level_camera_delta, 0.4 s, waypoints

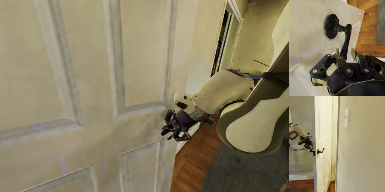R 109 330 409, -43 84 34, 37 51 -78, 44. Camera 450, 0 34 94, 100 -1 0

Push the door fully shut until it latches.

R530446484502497498499
